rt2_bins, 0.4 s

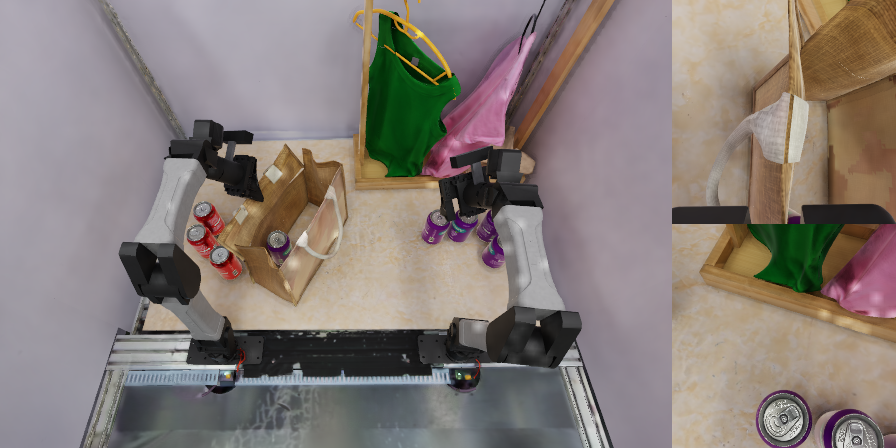R 307 -302 210, 61 24 -75, 34 -94 -1, 74. L 345 208 213, 31 -52 -80, -40 -83 39, 3. Camera -159 -17 942, 50 3 -86, 0 -100 -3

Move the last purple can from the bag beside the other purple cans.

0 123 220 161 124 131 163 0 128 128 128 128 128 128 255
